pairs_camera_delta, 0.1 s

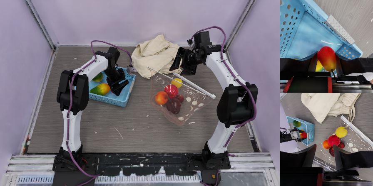R 188 -115 962, -44 5 90, 87 29 40, 65. L -127 -19 1052, 34 50 80, 38 70 -60, 59. Camera 943, 0 -52 -86

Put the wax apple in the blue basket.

R: position x=+17 y=+10 z=-6 rotation rx=-6.6 ry=+7.1 rz=+11.3 grip=+1 | L: position x=-3 y=+3 z=+8 rotation rx=+3.2 ry=-0.3 rz=+1.9 grip=-20
